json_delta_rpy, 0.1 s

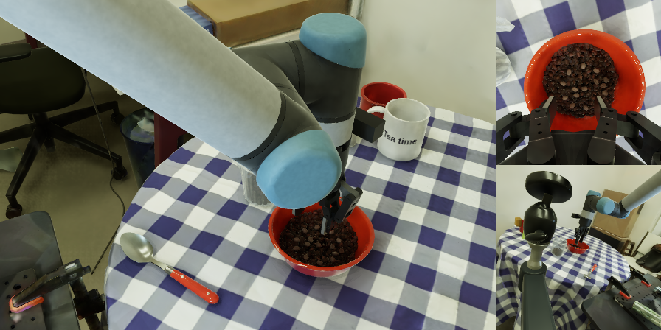R 600 -114 84, 0 0 -100, 10 -100 0, 46. Camera 198 -451 617, 48 59 -65, 77 -63 0

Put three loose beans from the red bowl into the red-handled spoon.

{"arm": {"position": {"x": -0.5, "y": -0.1, "z": -5.8}}}
